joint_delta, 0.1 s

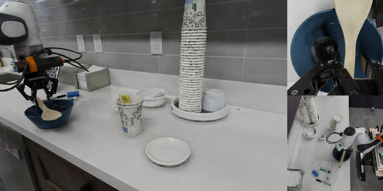R joints -15 -5 33 -143 3 138 -59, 442 143 89, 1 0 -100, -97 25 -1, 37. Camera 133 -573 341, 75 58 -33, 59 -80 -6

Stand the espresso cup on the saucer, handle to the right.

R498496500503508490494499
